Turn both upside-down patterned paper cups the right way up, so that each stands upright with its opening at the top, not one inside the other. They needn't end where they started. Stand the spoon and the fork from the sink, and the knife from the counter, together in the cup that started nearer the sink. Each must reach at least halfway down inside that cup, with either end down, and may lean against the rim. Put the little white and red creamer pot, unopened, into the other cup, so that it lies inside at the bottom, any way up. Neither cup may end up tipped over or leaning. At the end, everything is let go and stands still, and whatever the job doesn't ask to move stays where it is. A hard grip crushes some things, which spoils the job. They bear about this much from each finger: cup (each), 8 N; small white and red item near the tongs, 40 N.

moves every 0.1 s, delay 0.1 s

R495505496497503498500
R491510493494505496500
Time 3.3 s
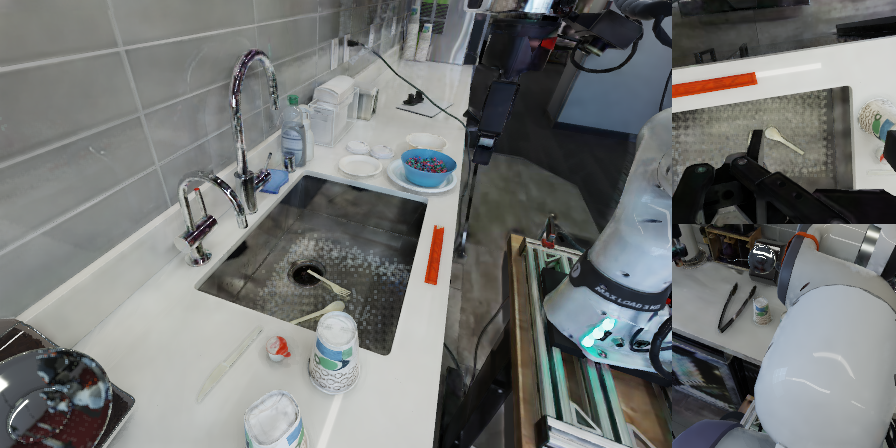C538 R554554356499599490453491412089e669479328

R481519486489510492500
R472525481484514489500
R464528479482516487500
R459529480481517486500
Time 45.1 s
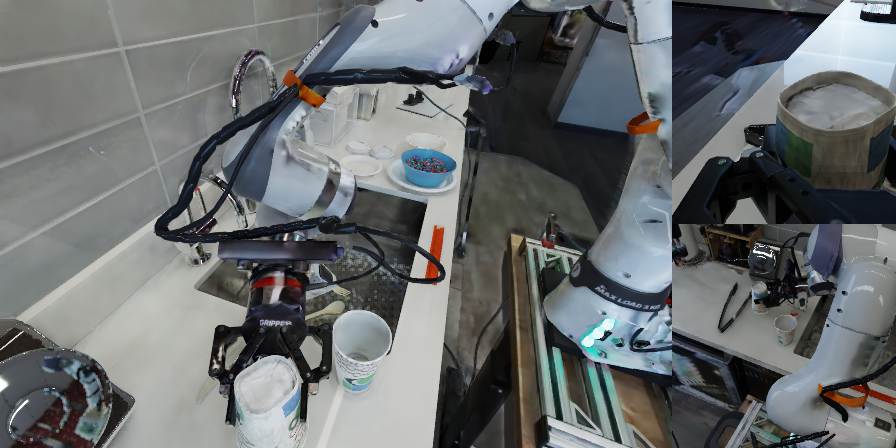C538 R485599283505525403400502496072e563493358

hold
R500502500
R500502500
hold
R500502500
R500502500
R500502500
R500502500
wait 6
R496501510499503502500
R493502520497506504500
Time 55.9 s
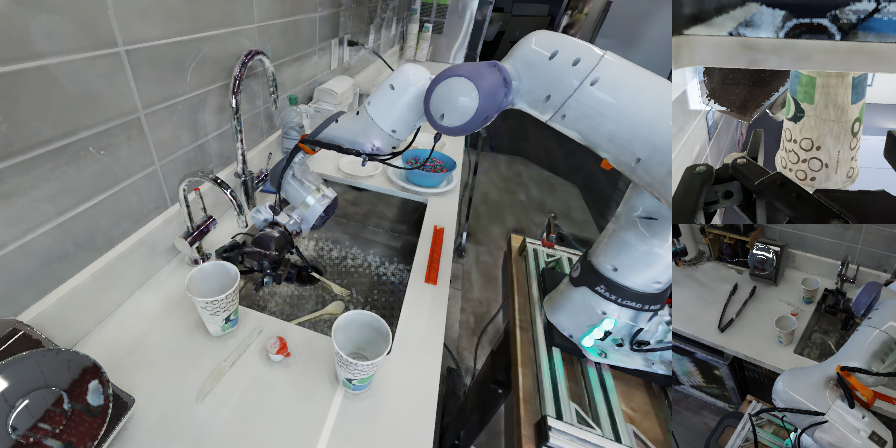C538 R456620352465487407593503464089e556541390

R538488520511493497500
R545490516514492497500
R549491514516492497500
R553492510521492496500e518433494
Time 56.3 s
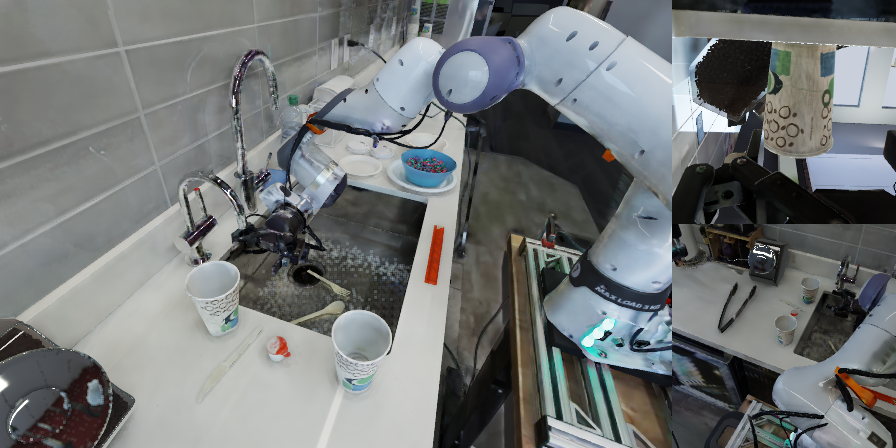C538 R464617360468498405595505468089e559531391

R556493504525493495500e521425487
R545494499520494496500
R546493491521494496461
R548496485523493496461
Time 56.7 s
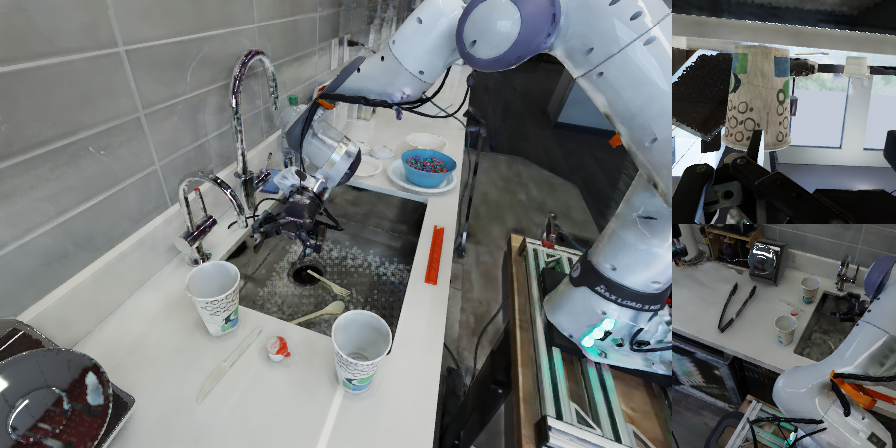C538 R476615363473519406596508474086e564512388

R550500478527492496465
R550498473529490497475
R546496469530489498485e529436455
R542494468529488499495e531442455
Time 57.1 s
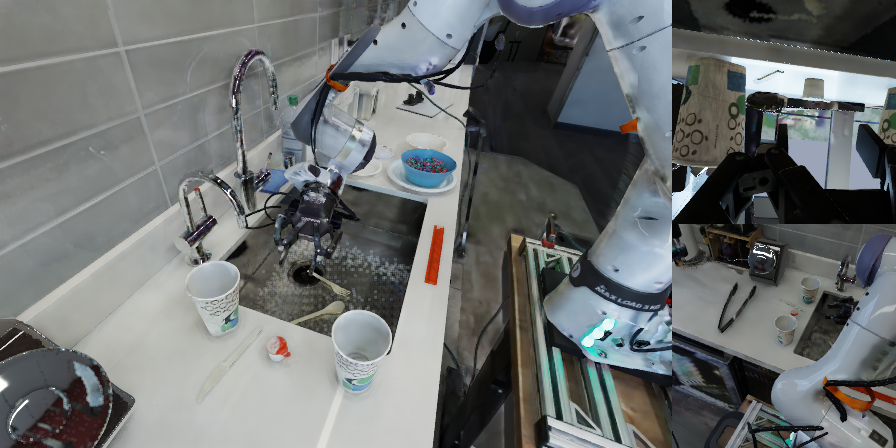C538 R488617356481544412598510483050e569496379

R536493468528487500500
R531494468528487501500
R523494468527486501500
R517494468526485502500
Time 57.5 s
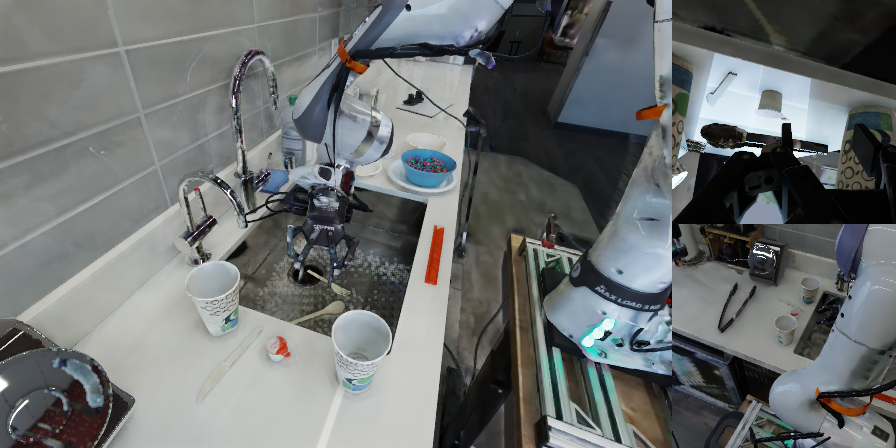C538 R495617347489563424599514497050e575484368

R510493470525485502500
R504493471524484502500
R497493474523484503500
R491493475522484503500
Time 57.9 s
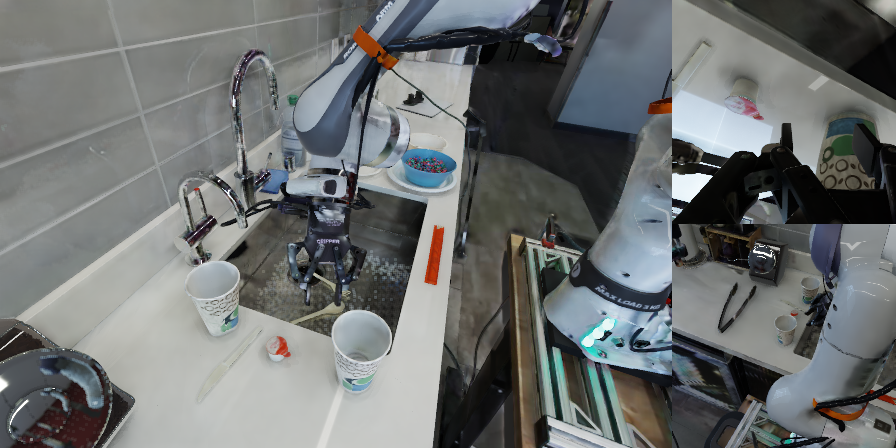C538 R499616337497580440597516518050e580478357

R485493478522483504500
R481494480521483504500
R477495482520482504500e494503487
R472496484519482504500e490506489
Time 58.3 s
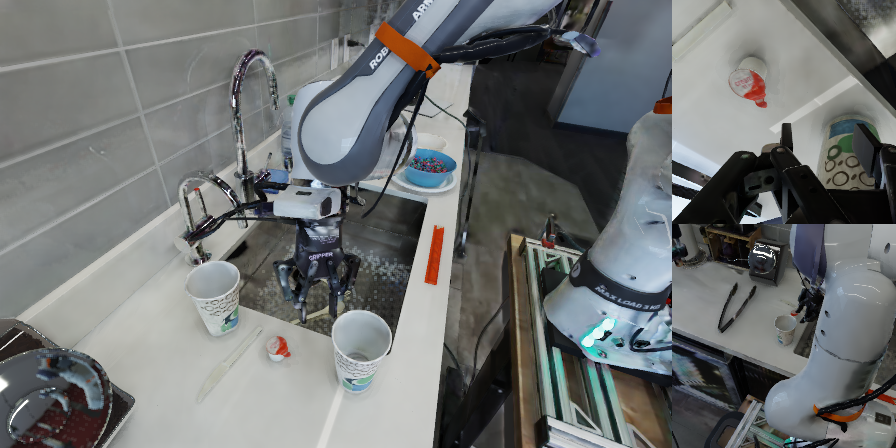C538 R496615328503592462589514543050e582476349

R467498487519483505500
R466501490518484505500
R469504492514489503500
R472508496512491502500
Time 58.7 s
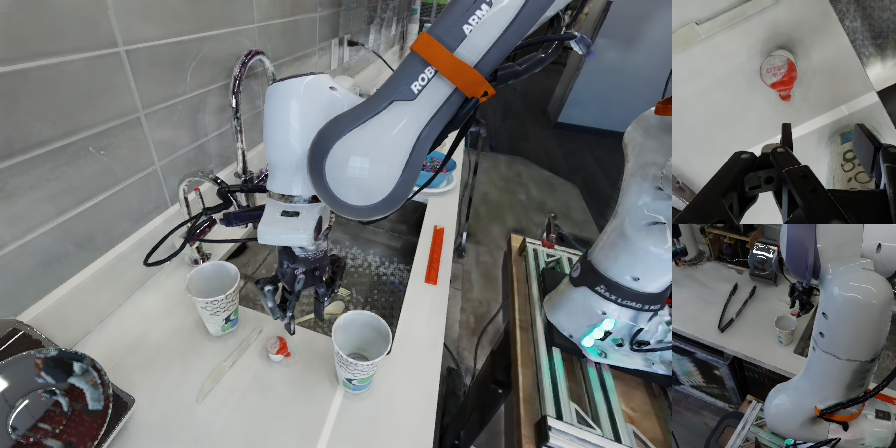C538 R492613324504597478580511559050e581476346

R473511500512493502500
R474512503511493502500
R475512502511494502500
R478510501508497502500
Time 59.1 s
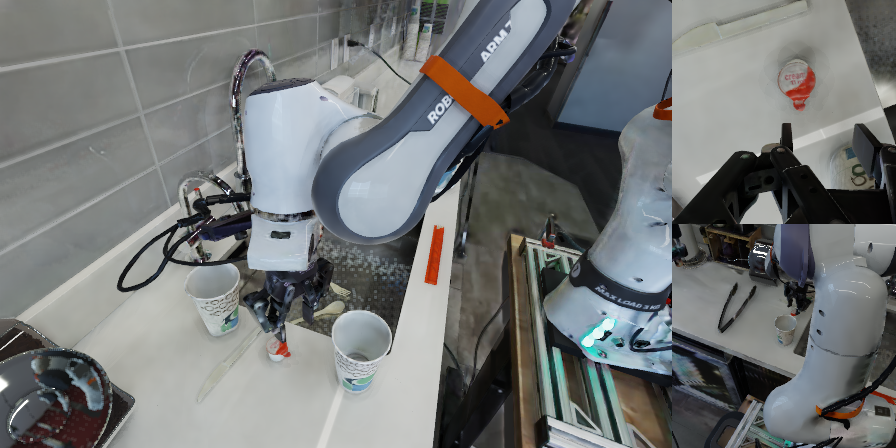C538 R488614323503599488573506569050e579477344

R480510501508498502500
R481511502509498502500
R482512503510498502500
R483511502508499501500
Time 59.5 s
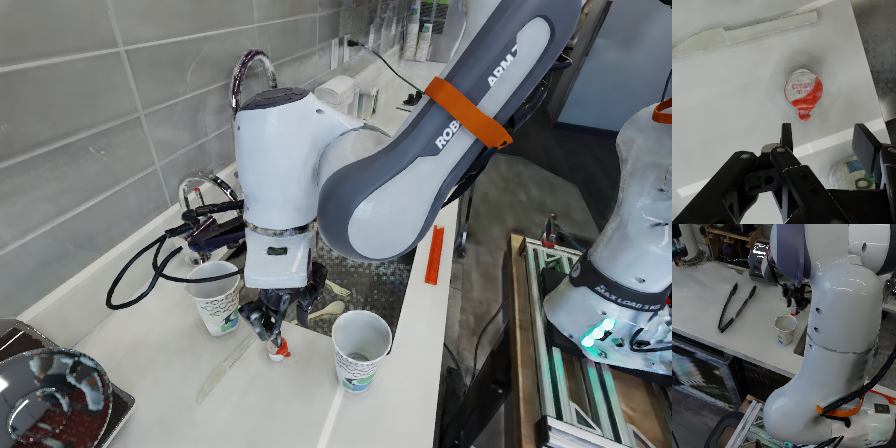C538 R486616323502600495569503573050e577479342

R484509502505501501500
R484506503504502501500
R484505504503502501500
R485504504503502501500
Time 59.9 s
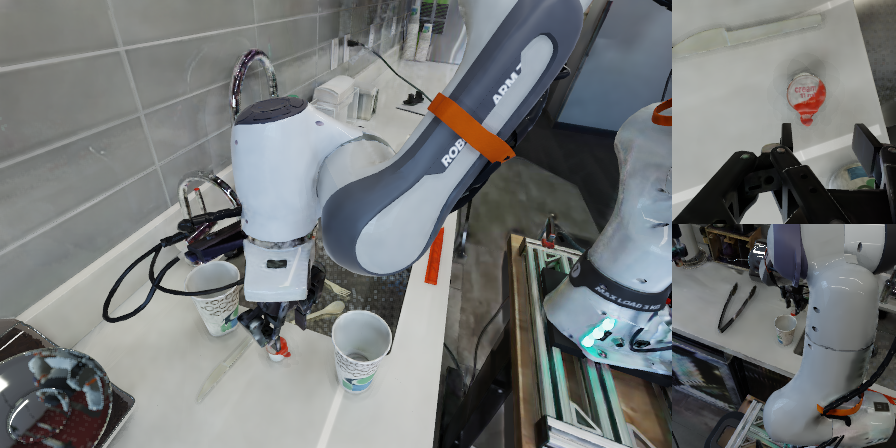C538 R486617323501600498567501574050e576480341

R486504503503502501500
R488505502502502500500
R492504500
R495503500
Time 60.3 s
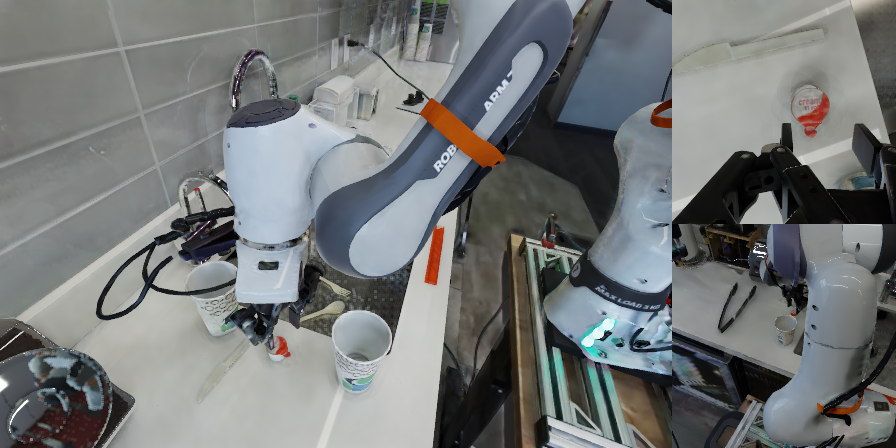C538 R483618324500600500568500573050e575481341

hold
R501498501
R503497501
R504497501
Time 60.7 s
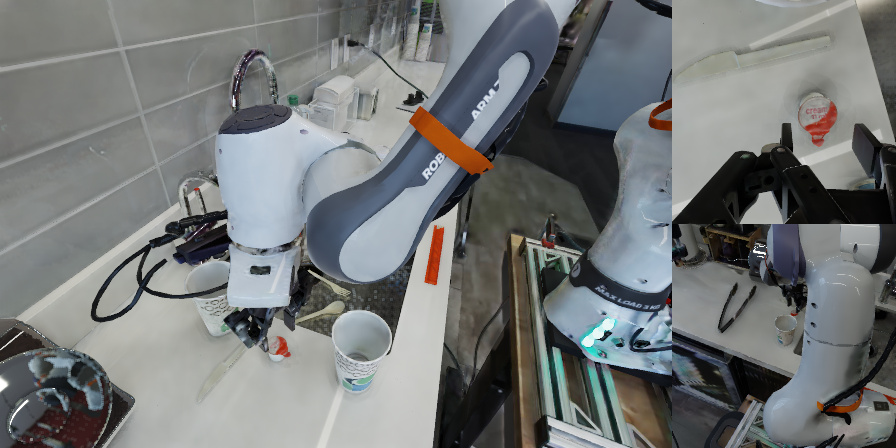C538 R481619324500600500569500573050e573482340

R504497501
R504497500
R503497500
R502497500
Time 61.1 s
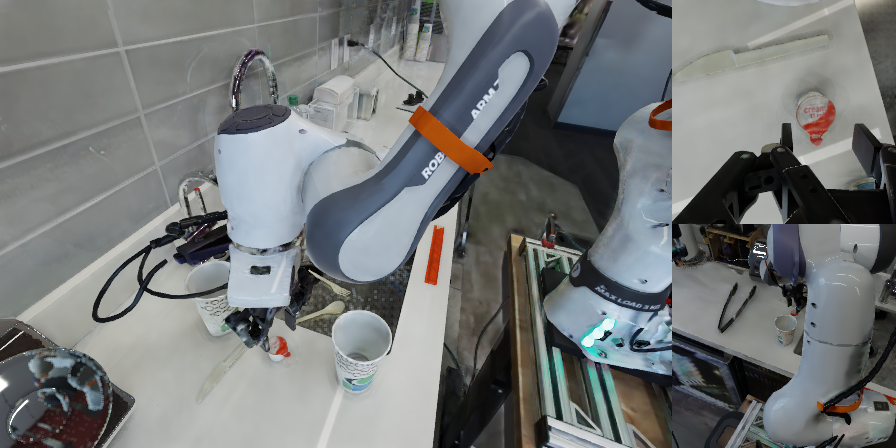C538 R482619324501600500569499573050e573482340

R502497500
R502497500
R502498500
R502499500
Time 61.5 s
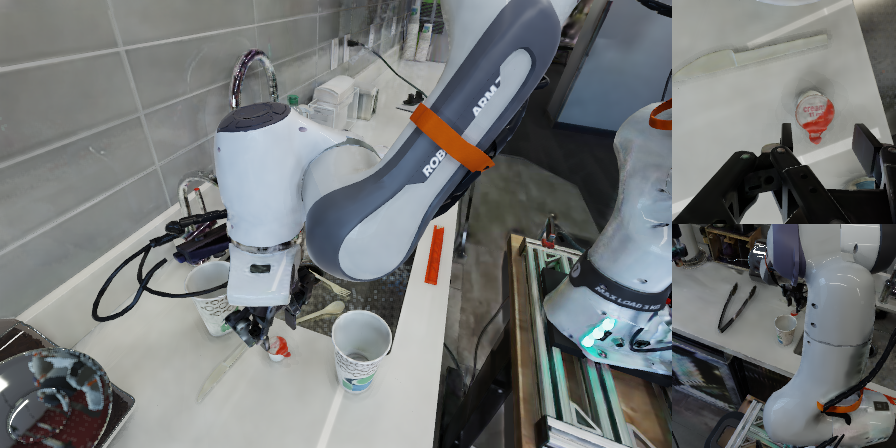C538 R482619324501600500569499573050e573482340

R502500500
R502501500
R502501500
R502501500
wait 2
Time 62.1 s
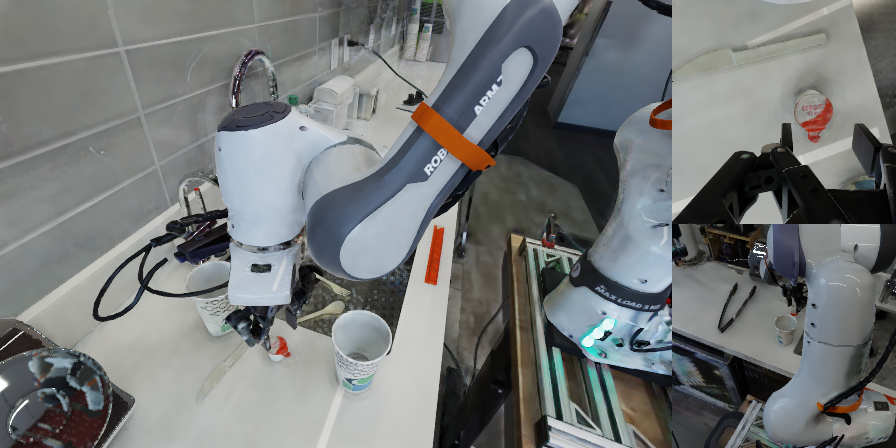C538 R482619324501600500569499573050e574482340

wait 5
R497508501
R496514502
R495515502
R494519502
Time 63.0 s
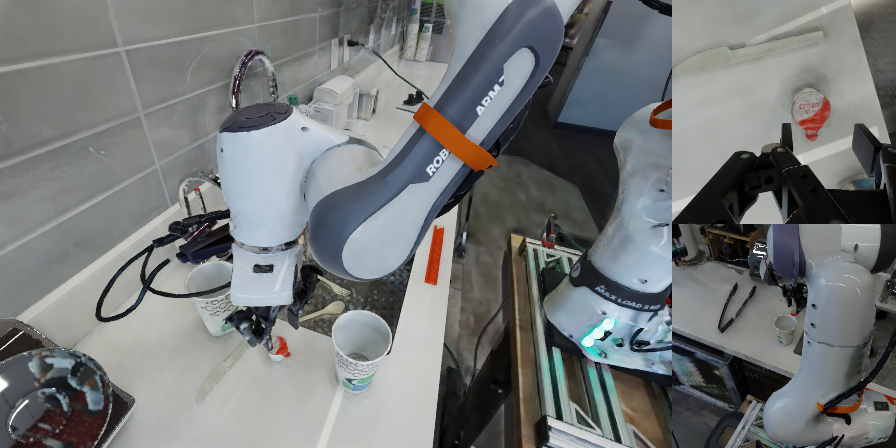C538 R483619324502600500568499573050e574482340

R493521502
R492521502
R492521503
R491519503
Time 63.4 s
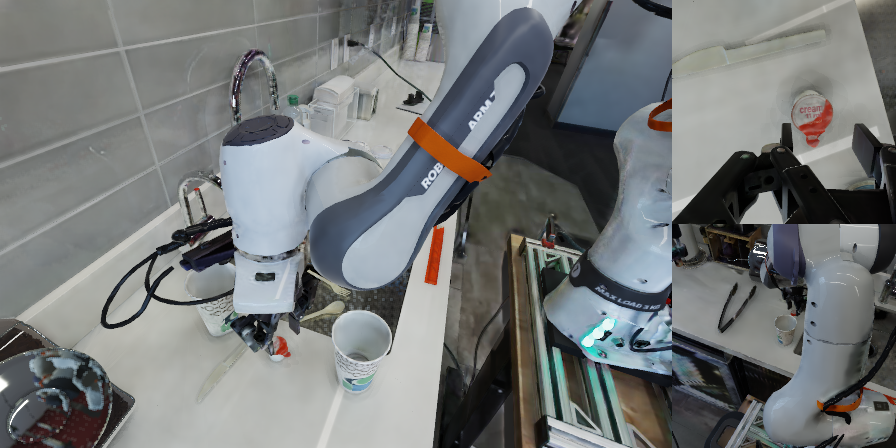C538 R483622324502600500569499573050e572483340

R491518503
R491518502
R491516502
R491513502
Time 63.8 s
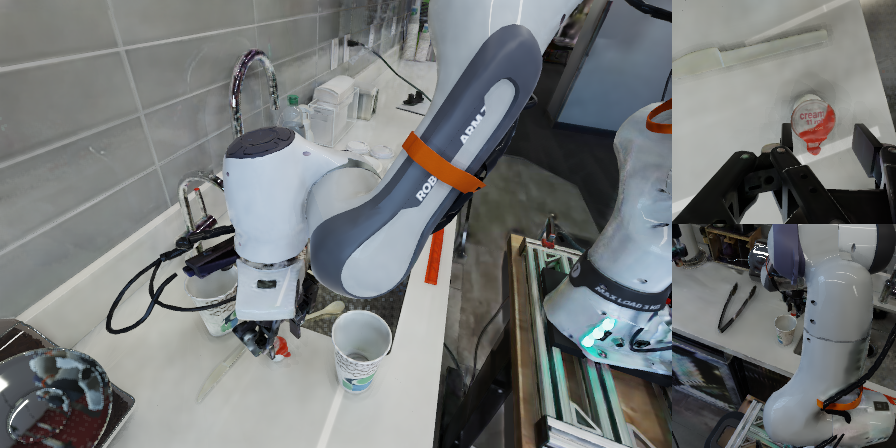C538 R483626324502600500569499573050e571484340

R490511502
R490509502
R490508502
R491507502
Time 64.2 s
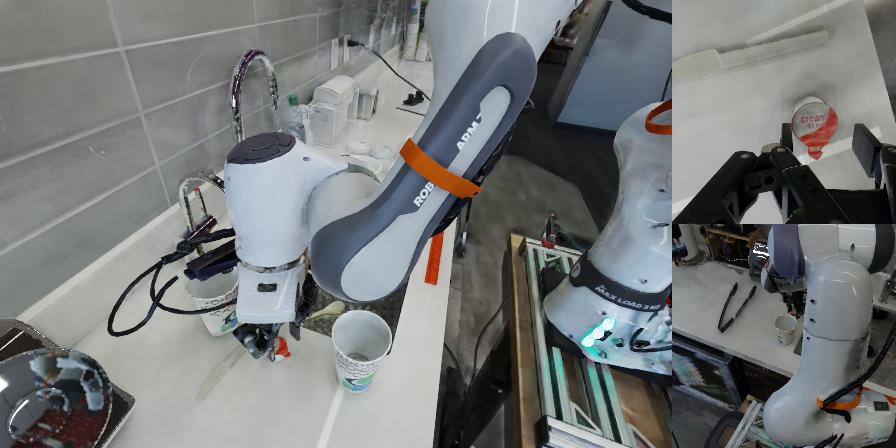C538 R483627324501600500569499573050e570485340

R493506501
R495503501
R497501500
hold
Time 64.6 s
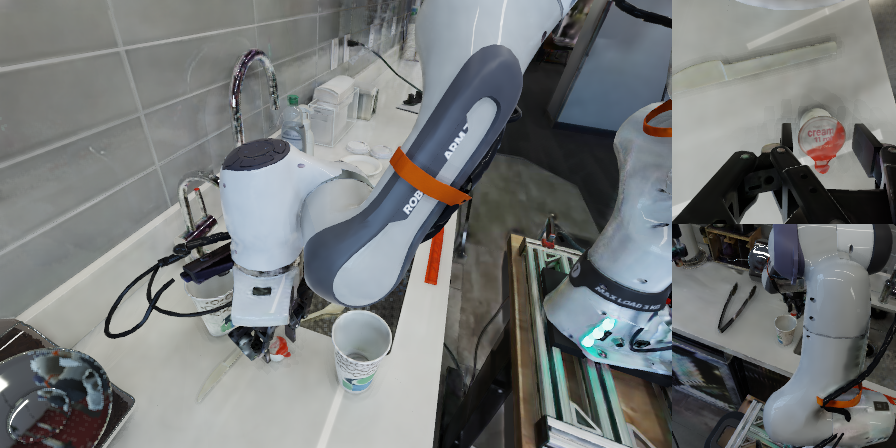C538 R481629324501600500569499573050e568487340

hold
R502498500
R502499500
R502499500
R502499500
R502499500
R502499500
R502499500
R502499500
R502499500
R502499500
R502499500
R502499500
R502499500
R502499500
R502499500
R502499500500500500460
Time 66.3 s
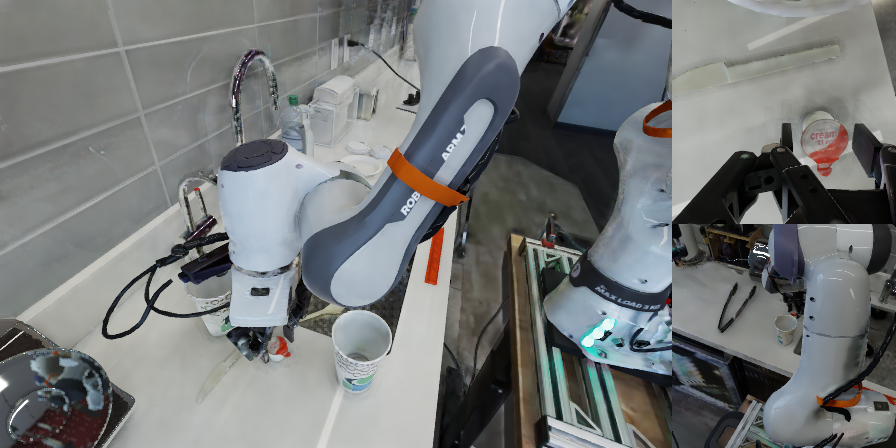C538 R480629324501600500568499573050e568487340

R502499500500500500460
R501498500500500500460
R501498500500500500464
R501499500500500500466
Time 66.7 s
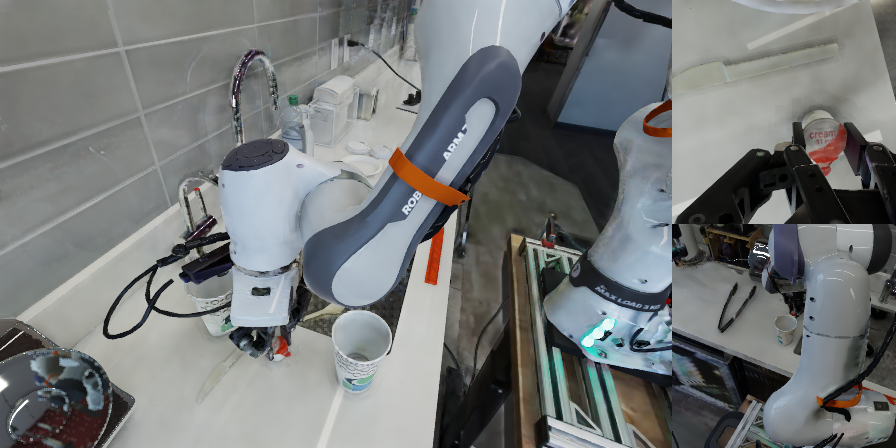C538 R481629324501600500568499573034e568487340

R501499500500500500466
R499487500500504500466
R498475500500508500490
R495453502498516499490
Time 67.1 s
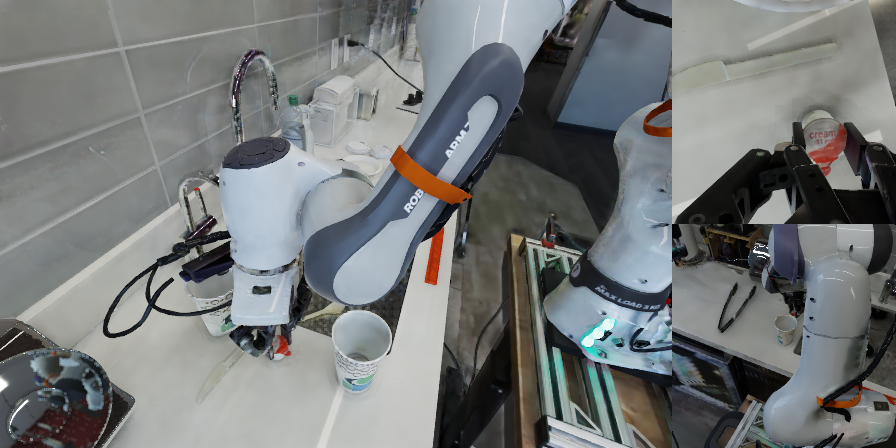C538 R481627325501600500569500573034e569486340

R492435504496523498490
R484424507495528498490
R478420509494529498490
R468427513495530498490
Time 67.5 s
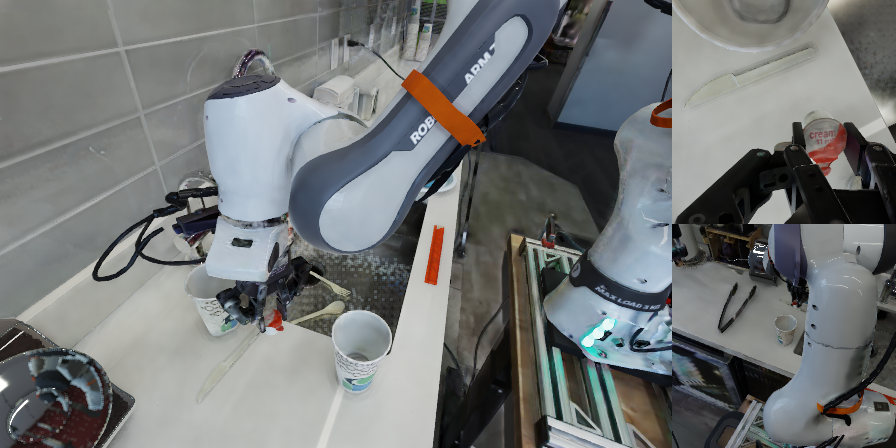C538 R477607328501600498583500556034e576480342

R460436516496531498490
R454459517498529498490
R452478515500526498490
R454494512500523498490
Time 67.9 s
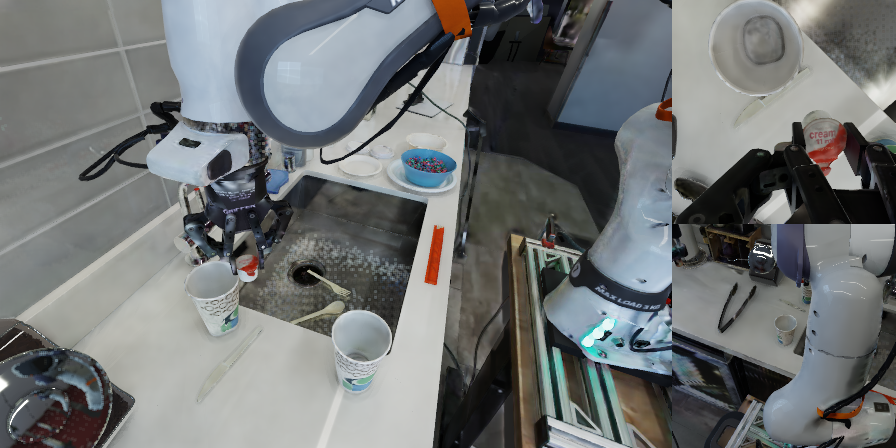C538 R469589334500600497594501535034e579477343

R462505506500517498490
R468517502501514499490
R474522500501513499490
R477523499501512499490
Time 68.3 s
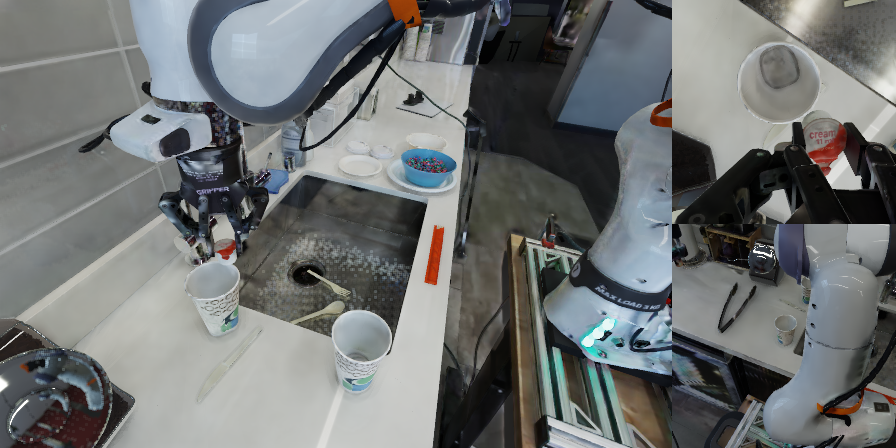C538 R461589338500600498598500519034e574481343

R478521500502510499490
R479519500502509500490
R480516499502508500490
R481515499502508501490
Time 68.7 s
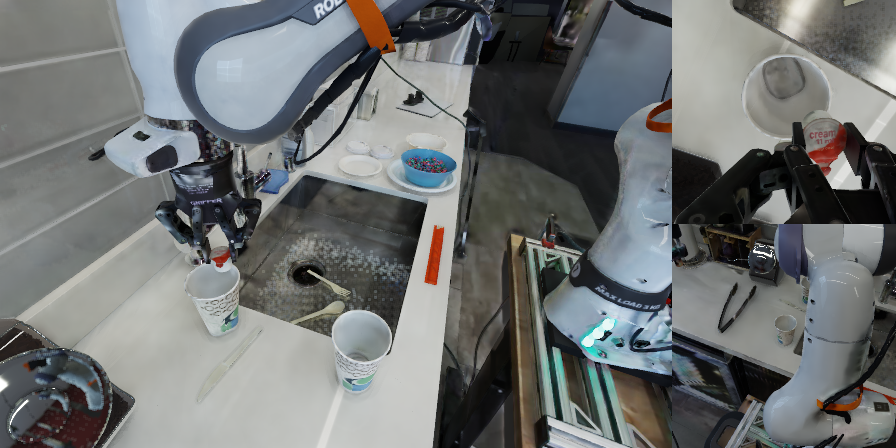C538 R459592339501600498599499512034e571484343

R481515499502507501490
R482515500502507501490
R482514500502506501490
R483511499502505501490
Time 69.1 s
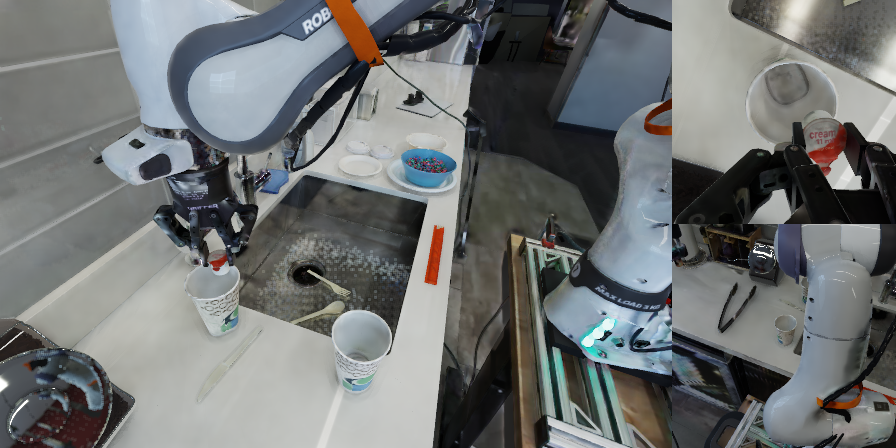C538 R458595340502600499600498508034e569486343

R484509498501504502490
R485508497501503502490
R486507497501503502490
R487507497501503502490
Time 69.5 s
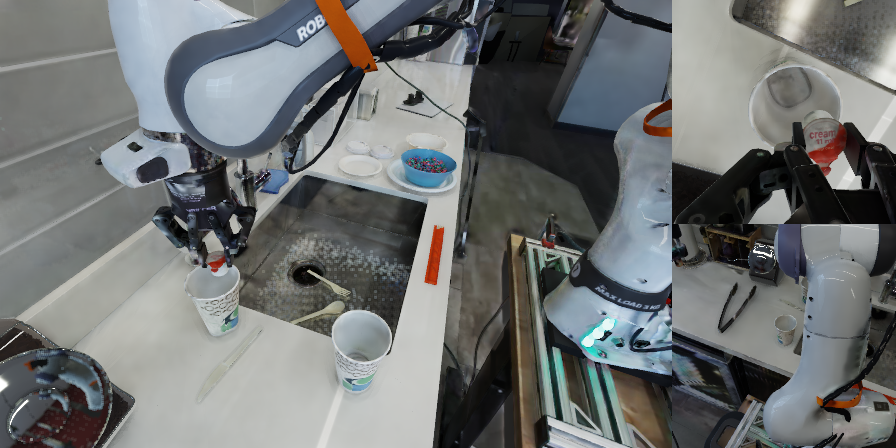C538 R457596340502600499600498506034e568487343

R488507497
R492506498
R495503500
R498501501
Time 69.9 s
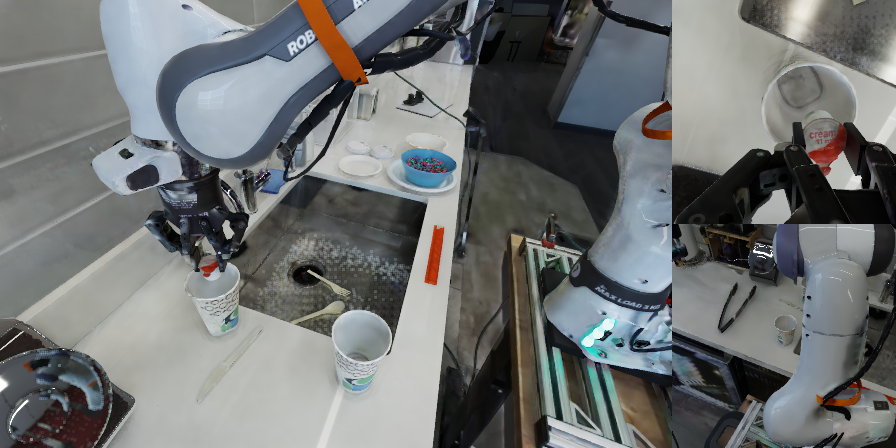C538 R454598339500600500600500504034e566488342

hold
R501498500
R502498500
R502499499
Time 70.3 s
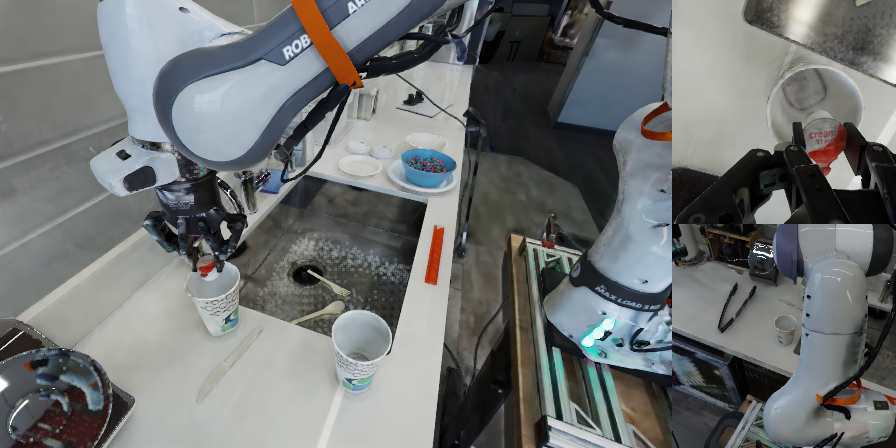C538 R453598339500600500600500504034e566489342

R503499499
R503499499
R503499499
R503499499
R503499499
R503499499
R503499499
R503499499
R503499499
R503499500
R502499500
R502499500
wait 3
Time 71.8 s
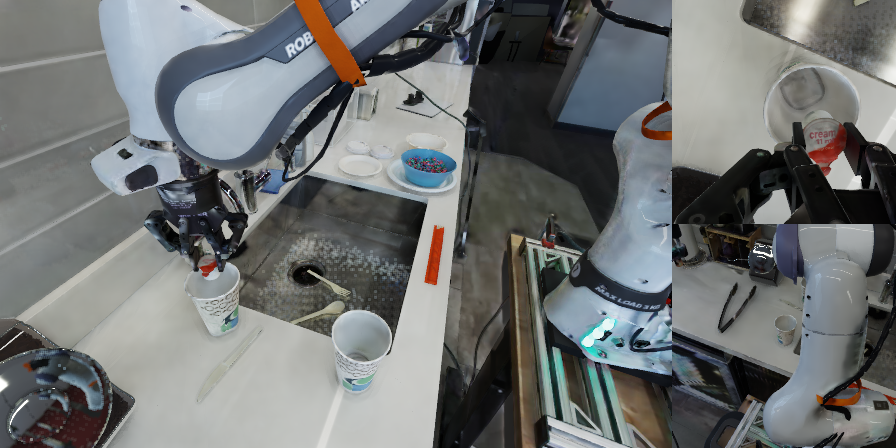C538 R454597339500600500600500504034e566489342

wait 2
R498507502
R496514504
R495525505
R494533505
R492533504
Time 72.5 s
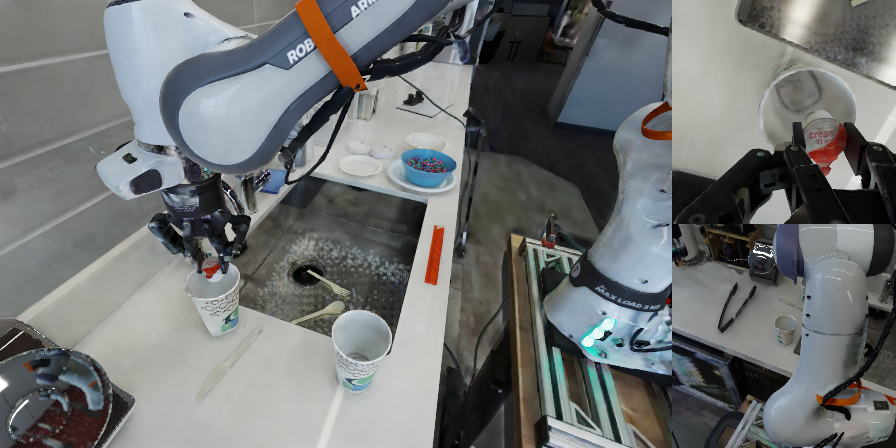C538 R455600340501600500600499503034e566489342

R492532503
R491527501
R492523501
R492520501
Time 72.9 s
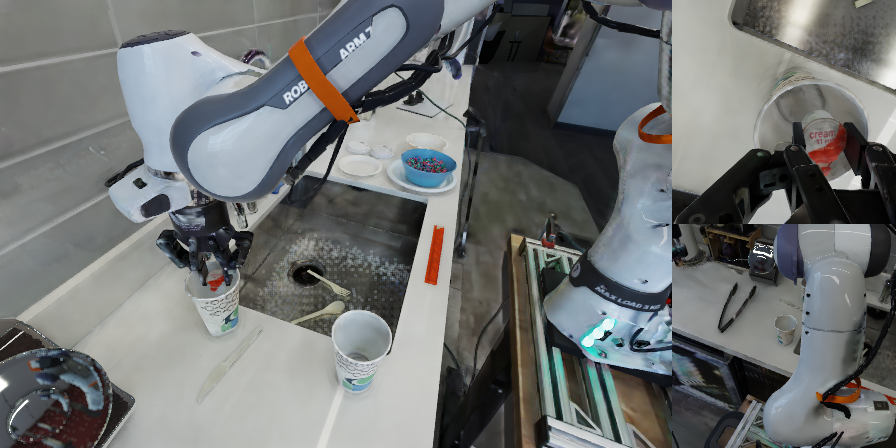C538 R455607341501600501600499503034e563492342

R492517501
R492516500
R492516500
R492517500
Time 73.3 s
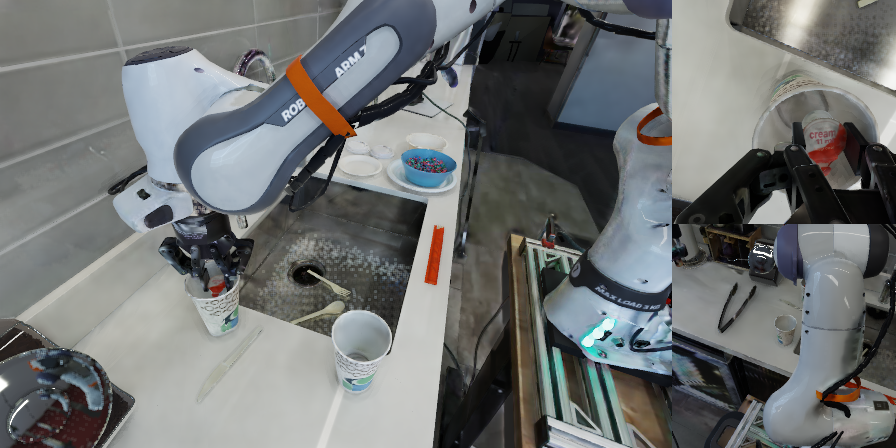C538 R455611341501600501600499503034e562493342

R492516500
R493513500
R493510500
R493508500
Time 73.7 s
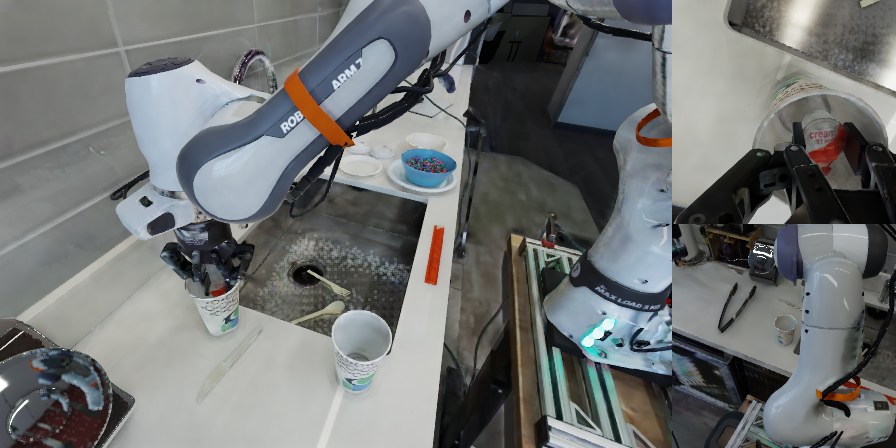C538 R455613341501600501600499503034e561494342

R493507500
R493507500
R493506500
R494505500
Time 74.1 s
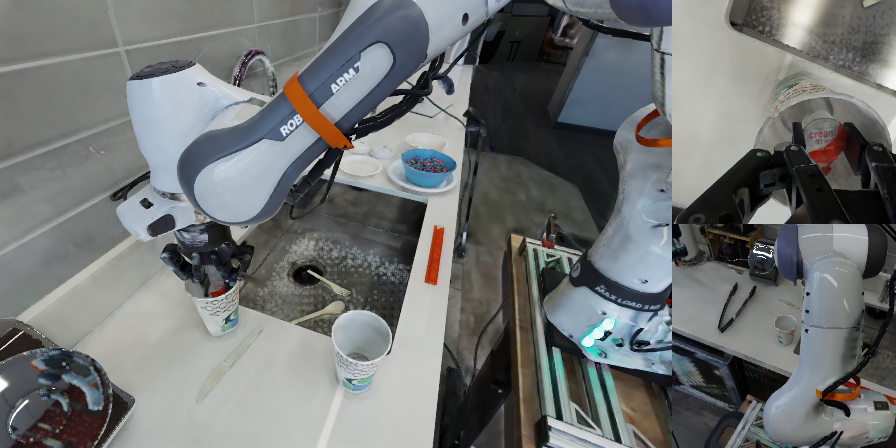C538 R454614341501600501600499503034e561495342

R495502500
R495500499
R497499499
R498499499
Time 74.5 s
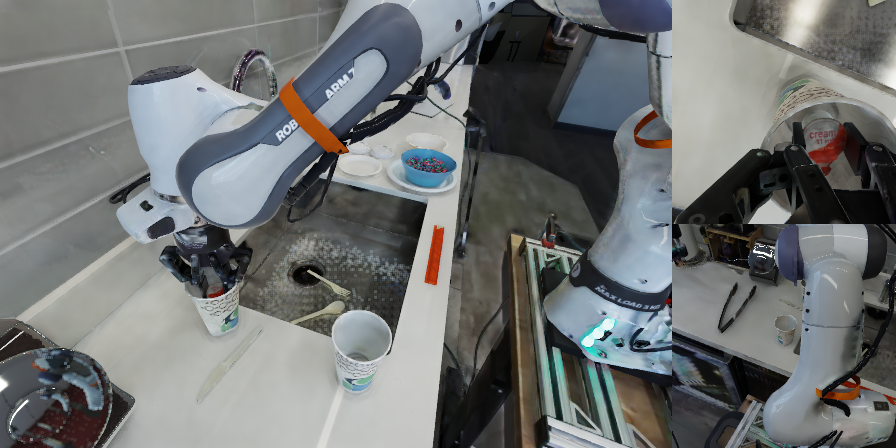C538 R453615341500600500600500504034e560496342

hold
hold
hold
R502500500
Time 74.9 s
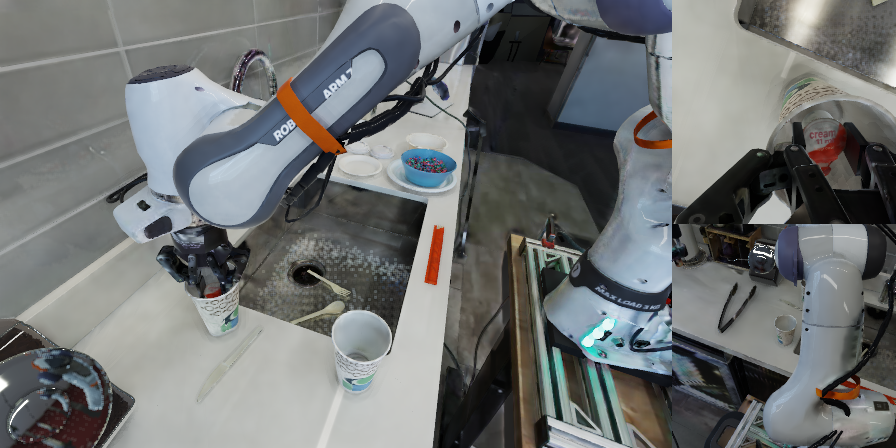C538 R452615341500600500600500504034e560496342

R502499500
R502499500
R502499500
R502499500
R502499500
R502499500
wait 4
R500499500500500500514
R500499500
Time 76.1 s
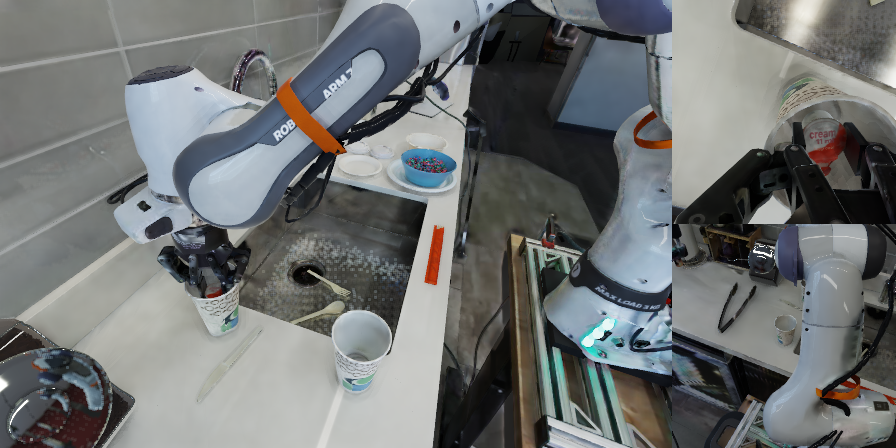C538 R453615341500600500600500504034e560496342

hold
R501499500500500500494
R501499500500500500489
R501499500500500500490
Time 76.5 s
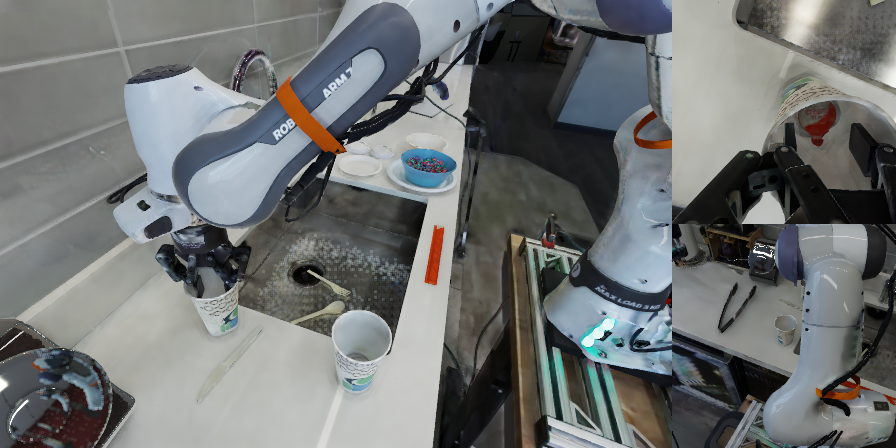C538 R453615341500600500600500504041e560496342

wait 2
R501489500
R501479500
R501462500501501500500
R501449500501502500500
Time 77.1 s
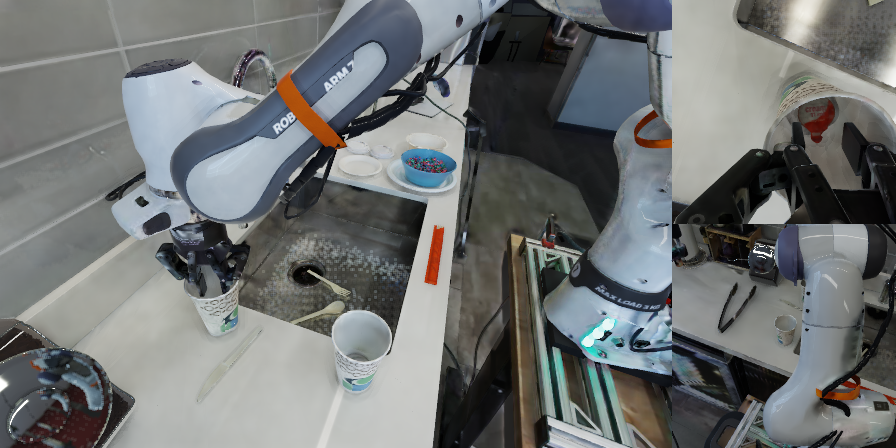C538 R453612341500600500600500504035e561495342

R502455493503510500500
R503465486506518500500
R505482473508522501505
R506494464509522502505
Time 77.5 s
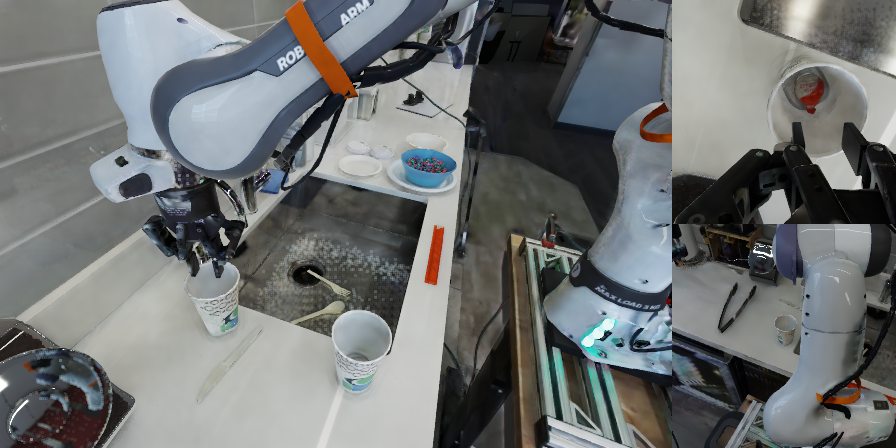C538 R453599337500600500600500495036e565490340

R506500462509520502500
R509510466509518502500
R512519472509517501500
R514527475509516500500
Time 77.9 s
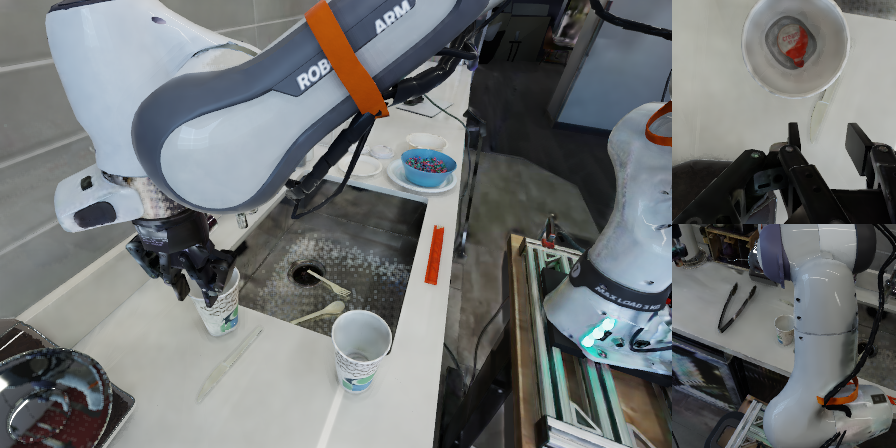C538 R455598323500600504597501477040e566490334

R509524486508512501500
R505533496507510500500
R503538504506510500500
R501542508506510500500
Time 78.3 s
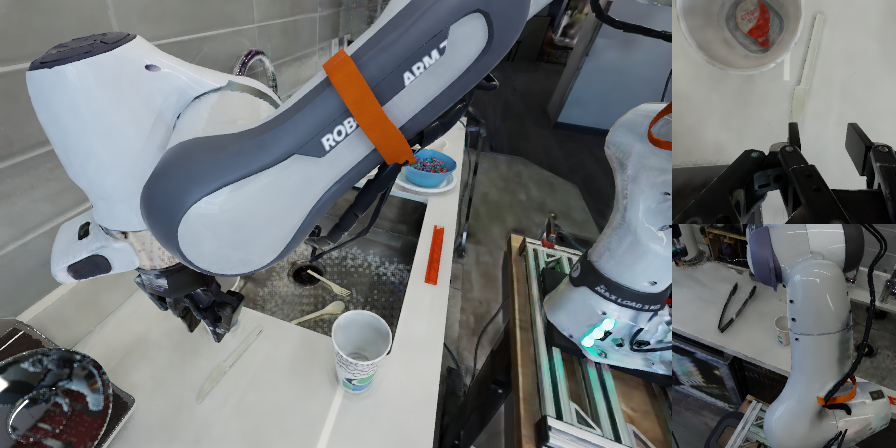C538 R460605315504600507594499466040e566491329

R500541508505509500500
R497532506505507501500
R495526504504506502500
R493521504504506503500
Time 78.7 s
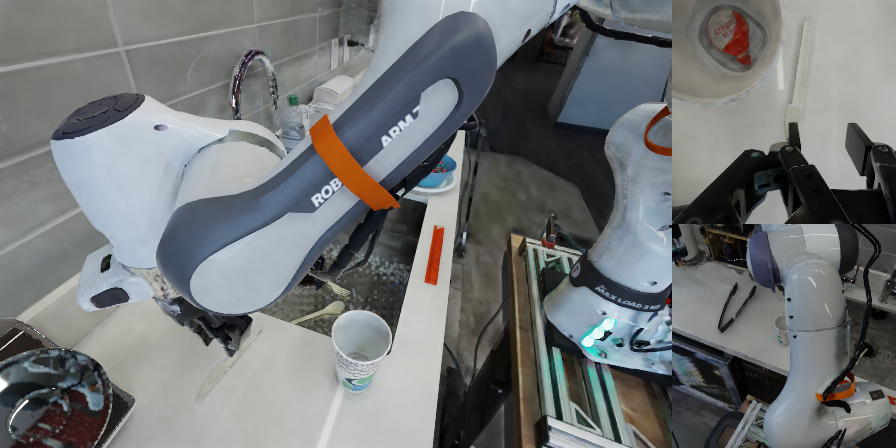C538 R463615316509599509592496460040e563495328

R491519503504505503500
R491518503504505503500
R491518503503504503500
R490517503503504504500e492511499
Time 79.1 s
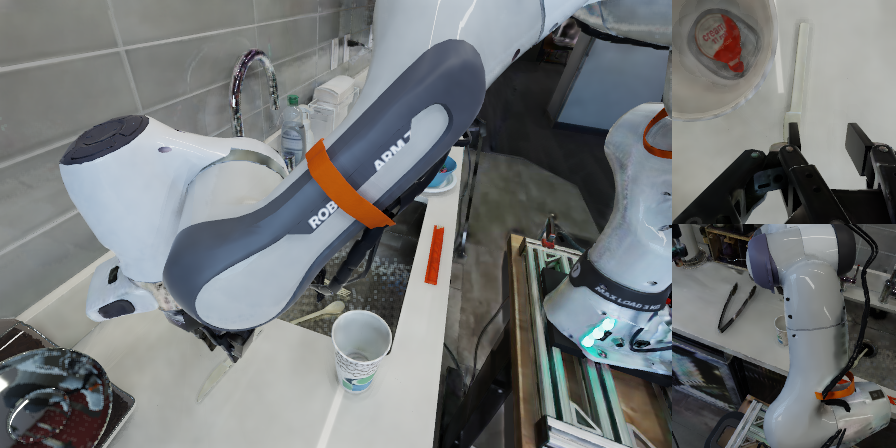C538 R463619317510599510590496457040e561497328

R490517503503504504500
R490517503503504503500
R491514503503503503500
R490511503503503503500
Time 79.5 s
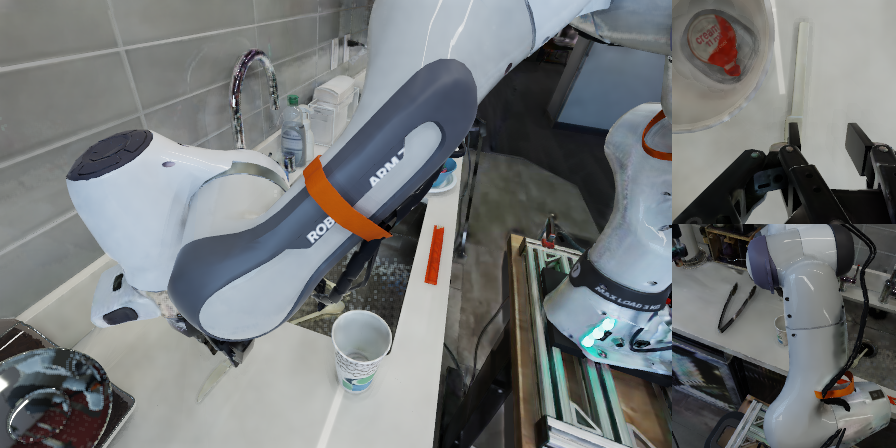C538 R463622317510599510589496455040e561498327

R490509503503502503500
R489507502503502504500
R490507503503502503500
R490507503503502503500
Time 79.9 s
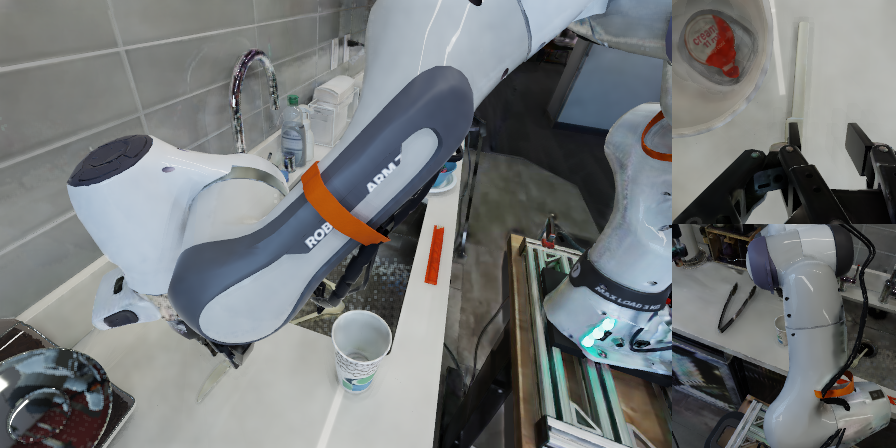C538 R463622317510599511589496454040e560499327

R492507502502501503500
R494505501
R497503501
hold
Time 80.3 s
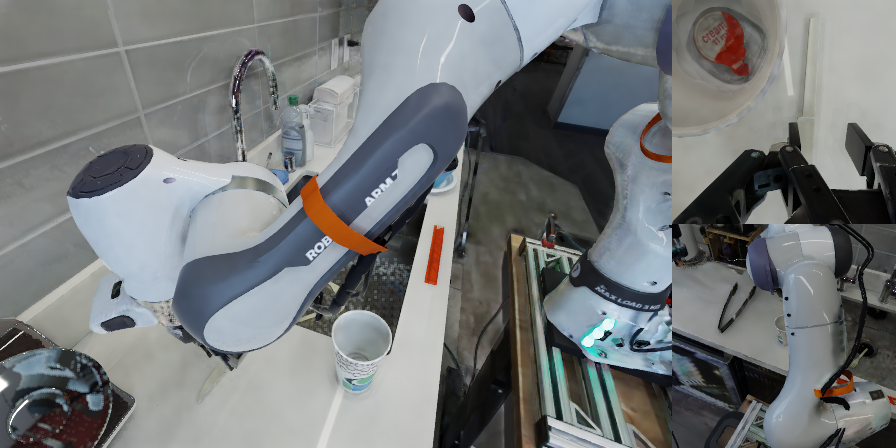C538 R461624317507599512588499453040e559500327

hold
R500498500
hold
hold
